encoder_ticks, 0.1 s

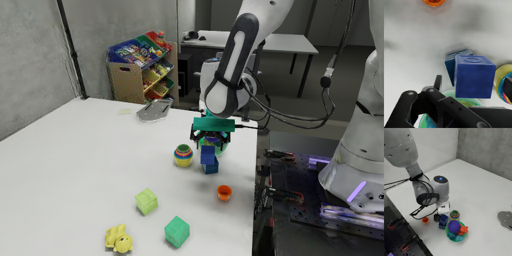R joints -6 23 -6 -146 13 168 57, 430 -109 113, 0 1 -100, 99 15 0, 87. Camera 326 550 640, 21 -81 -54, -97 -26 0
1982,2315,1979,392,2198,3965,2702,87

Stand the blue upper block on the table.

1964,2382,1999,421,2210,4006,2691,87
